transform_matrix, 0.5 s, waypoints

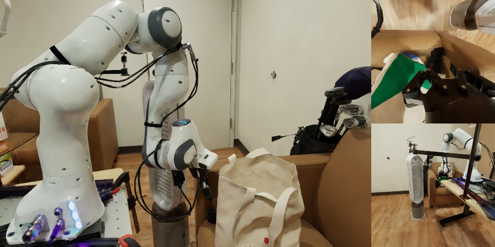R 453 200 -65, 32 11 -94, 19 97 18, 57. Camera 118 -634 507, 27 92 -29, 95 -30 -3
matrix: -0.928 0.191 0.321 0.453 0.237 0.965 0.111 0.200 -0.288 0.179 -0.941 -0.065; gripper: 0.057

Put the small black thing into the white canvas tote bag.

matrix: -0.906 0.227 0.356 0.468 0.285 0.951 0.118 0.201 -0.312 0.208 -0.927 -0.152
